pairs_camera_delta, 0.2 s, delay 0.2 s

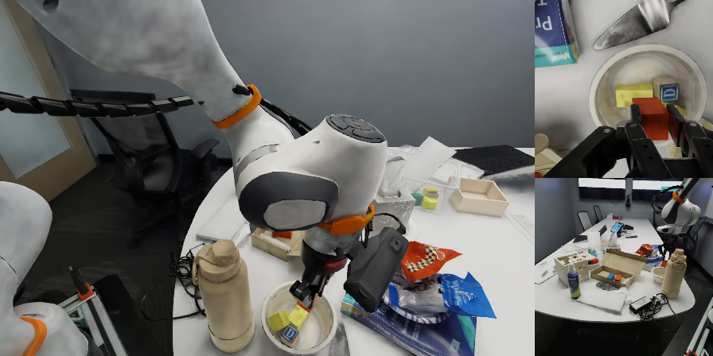R 85 221 491, -4 82 57, -66 41 -63, 29. Camera 587, -3 -85 -53

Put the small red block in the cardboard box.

position x=-10 y=-45 z=+49 rotation rx=-0.5 ry=+6.6 rz=+3.5 grip=-29
